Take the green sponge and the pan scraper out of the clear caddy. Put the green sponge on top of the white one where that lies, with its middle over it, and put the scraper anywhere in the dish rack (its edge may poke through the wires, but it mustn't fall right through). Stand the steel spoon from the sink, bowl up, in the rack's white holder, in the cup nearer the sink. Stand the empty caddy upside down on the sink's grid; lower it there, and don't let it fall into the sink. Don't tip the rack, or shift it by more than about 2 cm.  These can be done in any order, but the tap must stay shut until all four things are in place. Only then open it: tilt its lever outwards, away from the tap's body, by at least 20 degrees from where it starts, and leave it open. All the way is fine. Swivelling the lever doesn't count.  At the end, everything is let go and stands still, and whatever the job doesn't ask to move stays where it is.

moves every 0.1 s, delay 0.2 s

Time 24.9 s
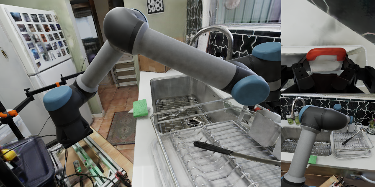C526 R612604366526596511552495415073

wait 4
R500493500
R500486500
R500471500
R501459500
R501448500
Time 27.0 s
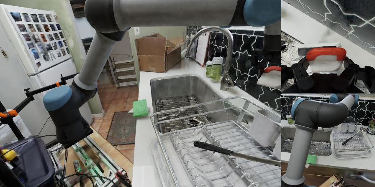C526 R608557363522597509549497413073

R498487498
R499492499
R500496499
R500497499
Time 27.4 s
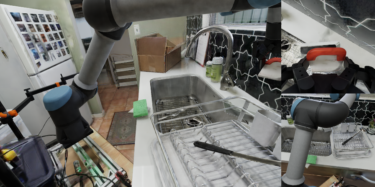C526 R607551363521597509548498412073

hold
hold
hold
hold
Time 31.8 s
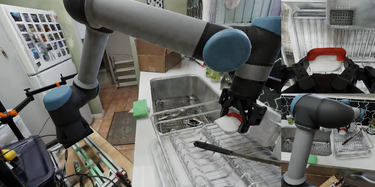C526 R562586341481598497516500401073

R500527500
R500528500
R500528500
R500528500
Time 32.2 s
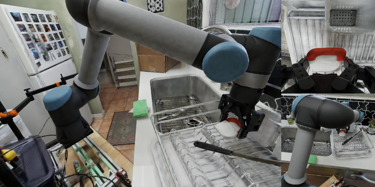C526 R562592341481598497516500401073

R500522500
R500519500
R500516500
R500512500
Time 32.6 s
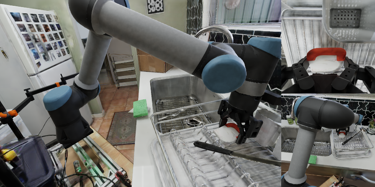C526 R562597341481598497516500401073

R499509500
R499507501500500500514
R499505501500500500512
R500504500500500500512
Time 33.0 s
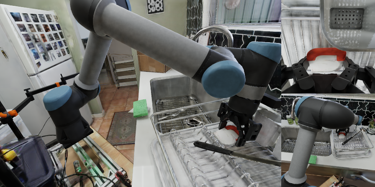C526 R562600341481598497516500401073

R500503500500500500512
R500503500500500500512
R500502500
hold
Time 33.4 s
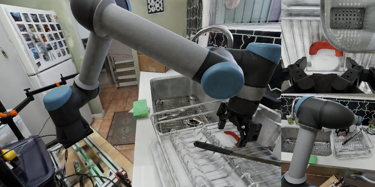C526 R562600341481598497516500401084

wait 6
R500492500
R500485500
R500467500500500500494
R501450500500500500494
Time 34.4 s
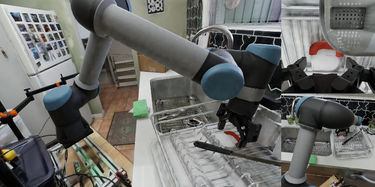C526 R562601341481598497516500401085

R501431500500500499479
R501417500500500499479
R500414511499501495476
R499415522498502491479
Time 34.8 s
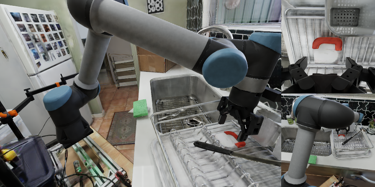C526 R562592341480598497516500401080

R498422540496505484486
R496428555494506479494
R496447548495506482500
R496455548495506482500
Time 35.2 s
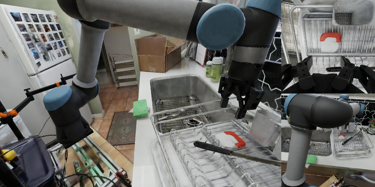C526 R562573346486599496514498401059

R496460547495506482500
R496466542496505484500
R497470537496504486500
R497478526498503490500
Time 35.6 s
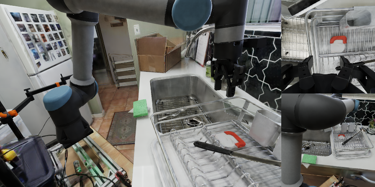C526 R561561358501600492508492401058

R498485516498502493500
R499490509499501496500
R499493504
R500495502
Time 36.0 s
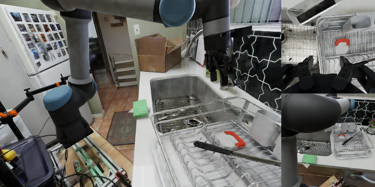C526 R560556365510599489504489401058

R500496501
R500497500
R500498500
hold
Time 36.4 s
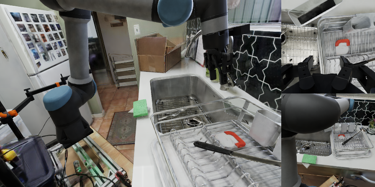C526 R560555365511599489504488401058

hold
R504506506
R514522525500501498500
R527547555500501497500
R538577592501502495500
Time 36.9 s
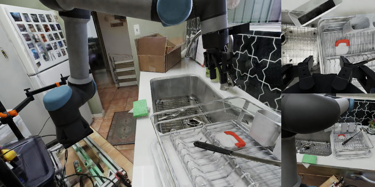C526 R561555366512599488504488401058

R532570583501501496500
R532593613502502494500
R521573588501501496500
R516596620502502494500
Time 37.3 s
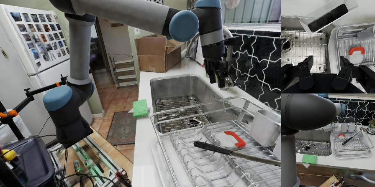C526 R568568382515598489502488401058

R509576594502501496500
R499600627503502494500
R495579599503501496500
R480601628504502494500
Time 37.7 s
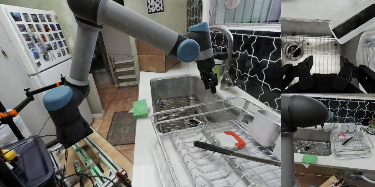C526 R574587407520597490500489401058

R480579599503501496500
R464597621505502495500
R468575592504501496500
R453588607505501496500
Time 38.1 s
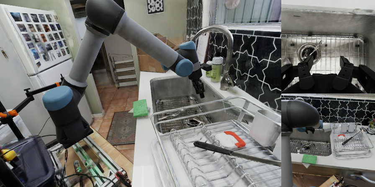C526 R572607434524597492499492400058

R461568579504501497500
R449575587505501497500
R445573581505501497500
R449564569504501498500
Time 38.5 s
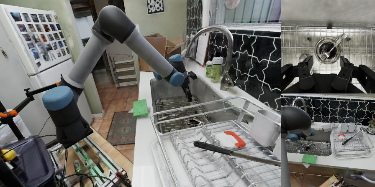C526 R563626458528596495497496400058

R461548549503501498500
R475531530
R485519515
R492512507
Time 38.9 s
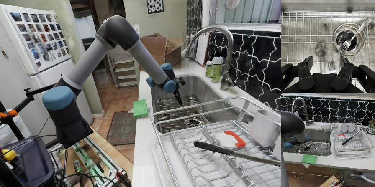C526 R552640475531595499497500400058

R495508502
R497506500
R498505499
R499504499
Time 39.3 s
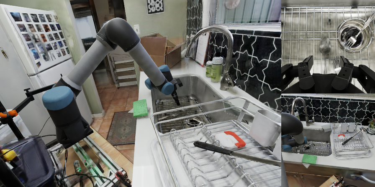C526 R550642478532595499496500400058

R500502499
hold
hold
hold
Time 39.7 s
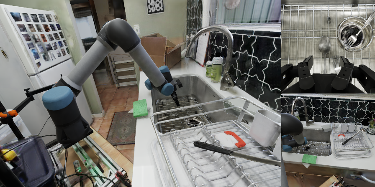C526 R549644478531595499496500400058

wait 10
R504503501500500505500
R507507502500500511500
R510511502500499516500
R512514502500499519500
R513517502500499521500
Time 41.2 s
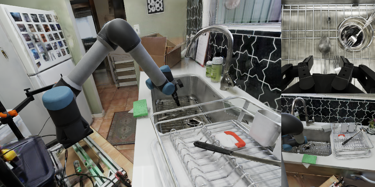C526 R550644478528596499496500400058

R513518502500499521500
R513519502500500522500
R513519502500500522500
R512519502500500522500
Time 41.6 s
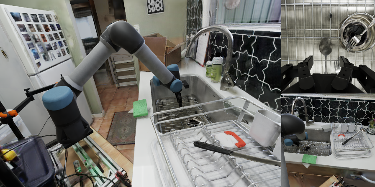C526 R554646479512599500497500400058

R512520502500500521500
R510520501500500518500
R508521501500500516500
R505523500500500511500
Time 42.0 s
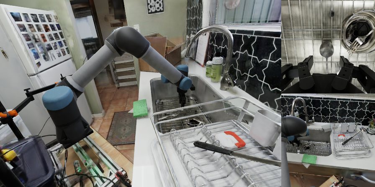C526 R558650480495600500497500400058

R502524500500500508500
R500525499500500505500
R499525499500500503500
R498523499
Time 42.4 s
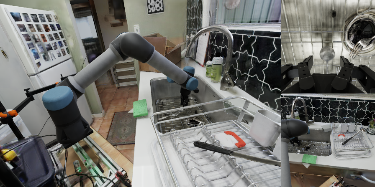C526 R560654480485599500497500400058

R498520499
R498516499
R498512499
R498509499500500501460
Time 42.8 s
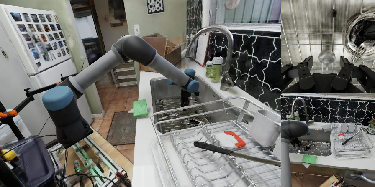C526 R560658480483599501497500400058

R498507499500500501460
R498505499500500500460
R499504500
R499502500500500500460
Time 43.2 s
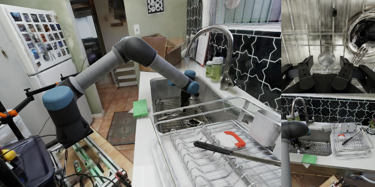C526 R559660480483598501497500400054

R499501500500500500463
R498501500500500501463
R498501500500500501463
R498501500
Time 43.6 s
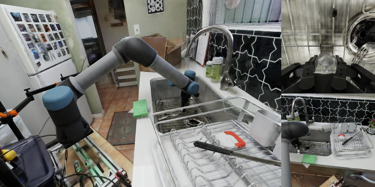C526 R560661480483599501497500400037

R498501499
R498501499
R498501499
R498492500
R498483499
R493467500499500497490
R489452500499500493490
R479443500499500485490
R470438500500499478490
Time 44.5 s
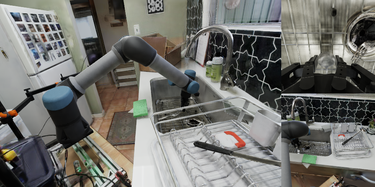C526 R559658480483599501497500400037

R463437501500499472490
R458436501500500468490
R458435497500500467490
R460435493500500468490
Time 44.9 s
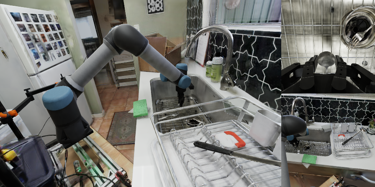C526 R553645480498600500498500400037

R470434482501500471490
R480433472501499474490
R494432458502499478490
R506432446503498482490
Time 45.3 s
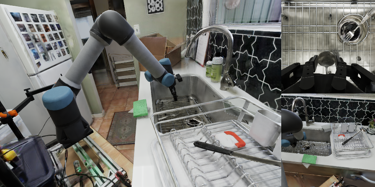C526 R545631478524597500498500400037

R509447454502498487490
R515447448503498489490
R518446444503498490490
R522441438503498489490
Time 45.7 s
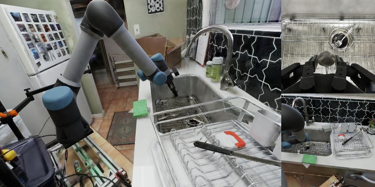C526 R545617468539592502499502400037

R517452450503498492490
R519449446503498491490
R520447443503498491490
R522442437503498490490
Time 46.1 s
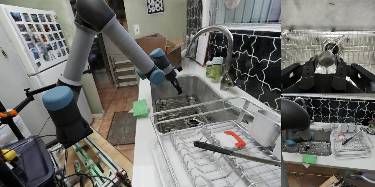C526 R549605454546589505501505400037

R517452449503498492490
R518450446503498491490
R519447444503498491490
R522442437503497490490
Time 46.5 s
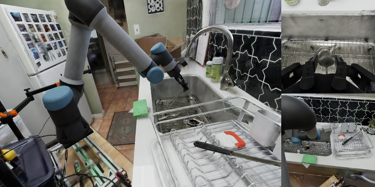C526 R555593441552585508503507400037

R517453450503498492490
R518450446503498491490
R519448444503498491490
R521442437503498490490
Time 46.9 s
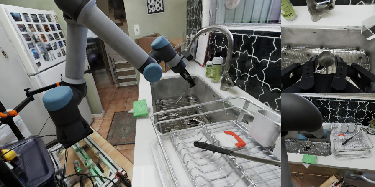C526 R560581428558581511506509401037

R517453450503498492490
R518450446503498492490
R520447444503498491490
R522441437503497490490
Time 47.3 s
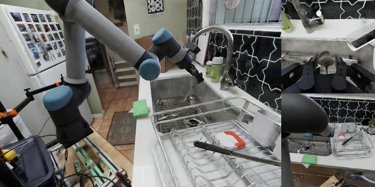C526 R564570414563576514508511401037

R518451450502498492490
R519448446503498491490
R520446444503498491490
R522441438503498490490
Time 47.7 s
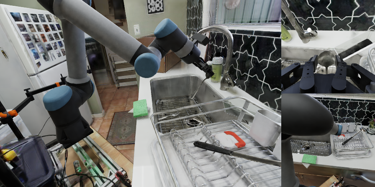C526 R569559401568571517511513401037

R517451450503498492490
R518448447503498491490
R519446444503498491490
R520445443503498491490
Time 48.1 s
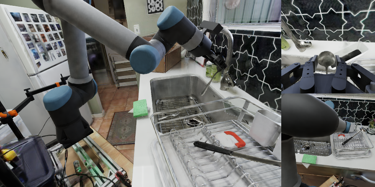C526 R574547387573566520514515402037

R520445443503498491490
R517452452502498492490
R513461461502498493490
R508473474501499496490
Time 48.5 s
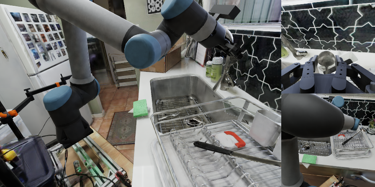C526 R579535374577560523516516403037

R505483484
R502490492
R501495496
R500497499
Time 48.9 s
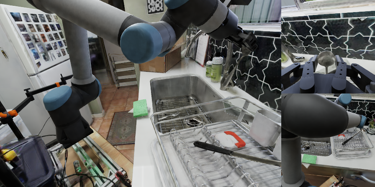C526 R582528366579556524518517403037

R499498500
hold
hold
R499498500
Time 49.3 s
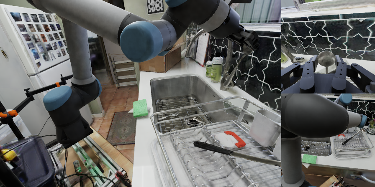C526 R582527366579556524518517403037

R499498500
hold
hold
hold
hold
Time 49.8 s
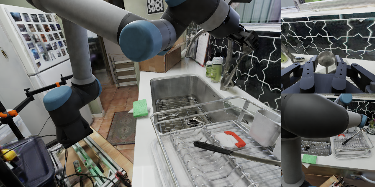C526 R582527366579556524518517403037

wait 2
R505502492499500498490
R516505471497499493490
R527511444494499487490
R535517419491499482490
R534521408489499480490
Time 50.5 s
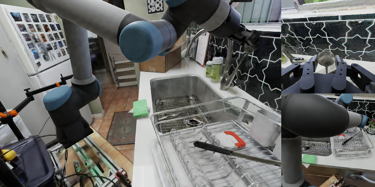C526 R583527363580555524519515403037

R527520417490499482490
R518516440492499488490
R510511462495500492490
R506507480497500496490
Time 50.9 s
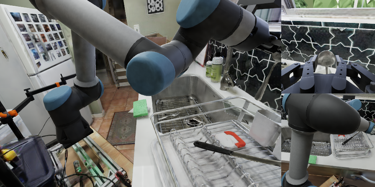C526 R590531344587544521521505402037

R503505490
R502503495
R502503497
R502502499
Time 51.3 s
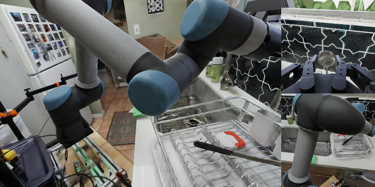C526 R592532337589540520521500402037

hold
hold
hold
hold
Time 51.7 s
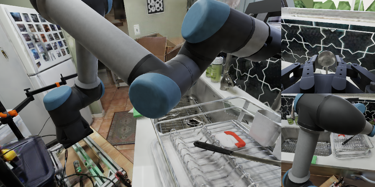C526 R592533337590540520521500402037

hold
R499505501
R499511501501500499490
R498517500
R498522500
R498520500
R498522500
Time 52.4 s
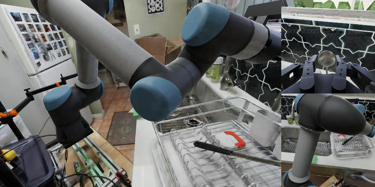C526 R592535337590539520521500402037

R498522500
R498520500
R498521500
R497522499
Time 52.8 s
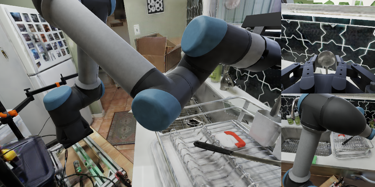C526 R592539337590539520521500402037

R497519499
R497521499
R498522499
R498520500
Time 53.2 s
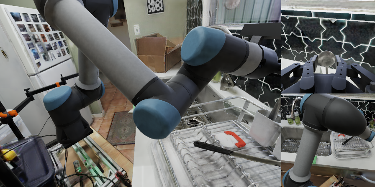C526 R592544337590539520521500402037

R498521500
R498522500
R498520500
R497521500
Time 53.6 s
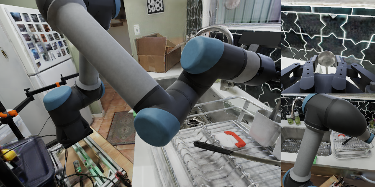C526 R592548337590539520521500402037

R497522499
R497519499
R497521499
R497522499
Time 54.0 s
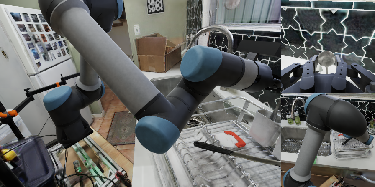C526 R592553337590539520521500402037

R498519500
R498518500
R498516500
R498512500
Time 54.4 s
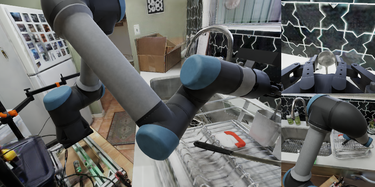C526 R591557337590539520521500402037

R498509500
R498506500500500500523
R498504500500500500523
R498503500500500500523
